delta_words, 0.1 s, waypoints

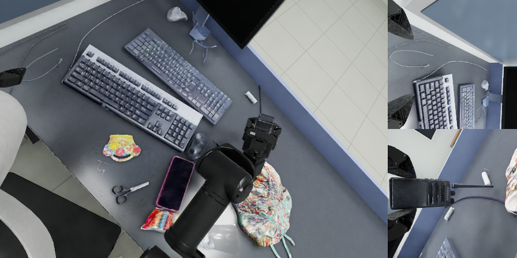R 502 671 331, 55 43 72, -83 41 38, 51. L -241 675 405, 45 58 68, 84 0 -55, 92. Camera 848, 32 88 36, 94 -35 0

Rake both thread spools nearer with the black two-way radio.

R right 17 up 15 away 10 tipaway 1 ccw 1 tipright 1 close 41
